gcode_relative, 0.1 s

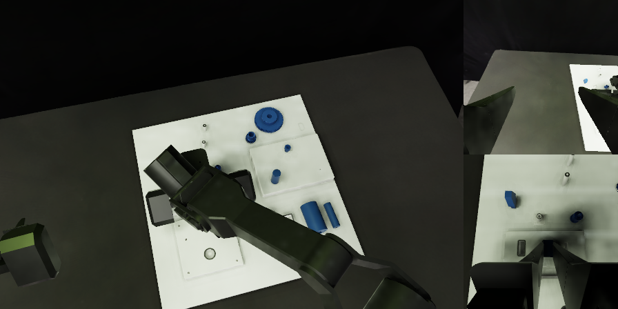R 431 -17 32, 47 -1 -88, -2 -100 0, 9. L 347 252 281, 77 0 -64, 1 -100 1, 85. Camera 150 0 760, 43 -12 -90, -26 -97 1

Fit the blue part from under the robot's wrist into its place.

T1 G91 G1 X-0.9 Y-0.5 Z-0.5 A0.0 B0.0 C0.0 S21.3
